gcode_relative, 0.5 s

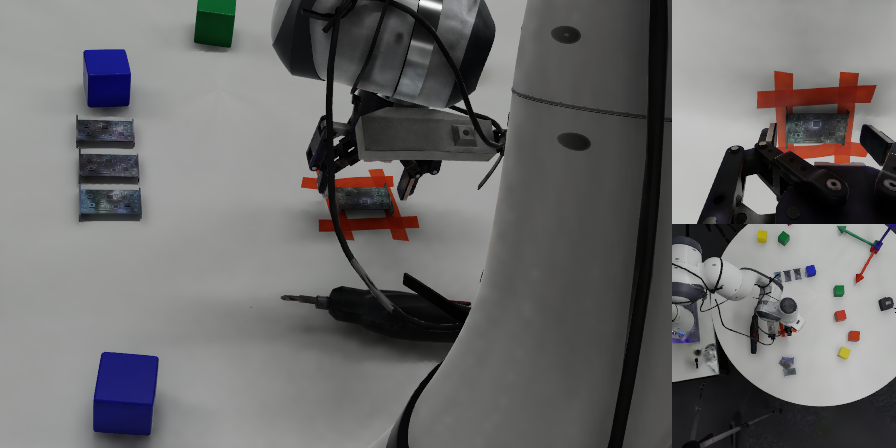R 561 -101 13, 0 0 -100, 1 100 0, 84. Camera -121 205 701, 65 -27 -71, -19 -96 20

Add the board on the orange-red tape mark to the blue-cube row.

G91 G1 X-0.4 Y-0.1 Z-1.1 A-0.1 B0.0 C0.2 S84.4
